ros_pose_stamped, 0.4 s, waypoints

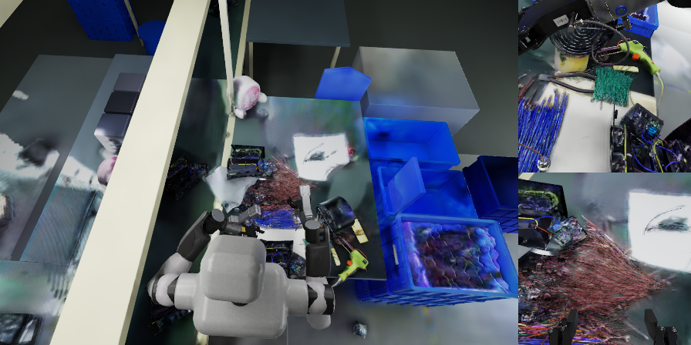R 464 -215 167, 80 13 -59, 17 -99 1, 70. L 273 -56 146, -1 -76 -65, -95 -20 24, 43. Camera -84 -41 1376, 49 1 -87, 6 -100 2
right_pose: {position: {x: 0.4635, y: -0.2153, z: 0.1672}, orientation: {x: -0.888, y: -0.077, z: -0.453, w: 0.035}}
right_gripper: {position: 0.0704}
left_pose: {position: {x: 0.2728, y: -0.0565, z: 0.1459}, orientation: {x: 0.734, y: -0.534, z: 0.243, w: 0.343}}
left_gripper: {position: 0.0430}

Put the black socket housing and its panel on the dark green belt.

left_pose: {position: {x: 0.2632, y: -0.0893, z: 0.1145}, orientation: {x: 0.711, y: -0.563, z: 0.229, w: 0.353}}
left_gripper: {position: 0.0417}
